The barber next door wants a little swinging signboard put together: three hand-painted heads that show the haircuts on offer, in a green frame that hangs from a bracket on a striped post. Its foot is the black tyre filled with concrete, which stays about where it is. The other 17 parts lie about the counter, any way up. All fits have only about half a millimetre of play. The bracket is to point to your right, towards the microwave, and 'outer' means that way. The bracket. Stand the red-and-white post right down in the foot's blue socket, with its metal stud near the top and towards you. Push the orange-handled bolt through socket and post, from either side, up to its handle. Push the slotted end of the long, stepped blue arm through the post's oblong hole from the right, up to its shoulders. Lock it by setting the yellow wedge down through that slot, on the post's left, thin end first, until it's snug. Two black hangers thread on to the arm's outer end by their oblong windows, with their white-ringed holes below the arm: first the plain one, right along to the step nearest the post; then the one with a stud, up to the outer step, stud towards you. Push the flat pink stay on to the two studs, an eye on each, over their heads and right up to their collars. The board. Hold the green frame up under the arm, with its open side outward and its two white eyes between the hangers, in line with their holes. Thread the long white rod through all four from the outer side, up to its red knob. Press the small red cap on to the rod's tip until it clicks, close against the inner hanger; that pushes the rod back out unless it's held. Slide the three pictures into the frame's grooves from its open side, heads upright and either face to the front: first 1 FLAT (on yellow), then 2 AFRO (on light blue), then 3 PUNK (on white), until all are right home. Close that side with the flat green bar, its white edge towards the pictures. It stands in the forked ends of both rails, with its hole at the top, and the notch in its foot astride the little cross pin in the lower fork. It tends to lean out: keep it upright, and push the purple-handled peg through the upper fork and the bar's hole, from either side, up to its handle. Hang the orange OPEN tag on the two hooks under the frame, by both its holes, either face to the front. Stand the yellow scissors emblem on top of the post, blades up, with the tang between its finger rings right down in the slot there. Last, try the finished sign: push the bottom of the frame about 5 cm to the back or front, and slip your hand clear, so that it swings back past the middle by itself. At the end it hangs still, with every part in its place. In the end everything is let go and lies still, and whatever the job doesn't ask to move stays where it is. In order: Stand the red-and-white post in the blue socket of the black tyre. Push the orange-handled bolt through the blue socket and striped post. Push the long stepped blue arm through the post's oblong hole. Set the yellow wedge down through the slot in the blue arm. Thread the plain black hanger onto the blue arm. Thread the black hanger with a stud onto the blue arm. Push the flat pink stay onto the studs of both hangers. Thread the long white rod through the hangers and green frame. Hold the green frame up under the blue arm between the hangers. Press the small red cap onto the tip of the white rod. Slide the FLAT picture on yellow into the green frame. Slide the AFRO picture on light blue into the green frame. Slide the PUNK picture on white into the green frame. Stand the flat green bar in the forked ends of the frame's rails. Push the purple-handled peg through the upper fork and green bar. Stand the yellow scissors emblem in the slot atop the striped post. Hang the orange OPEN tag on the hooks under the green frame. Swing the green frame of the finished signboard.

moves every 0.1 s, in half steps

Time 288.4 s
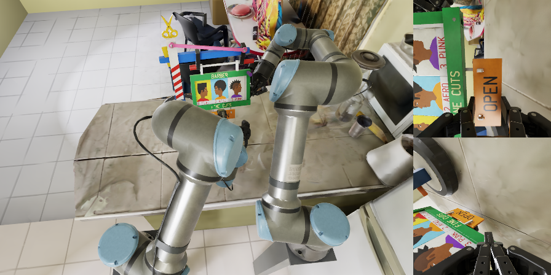C556 R539705439450559437581558490000 L508712424485540591505592460045

hold
hold
L501502497500500500514
L501502497500500500507
L500502500500500500507
hold
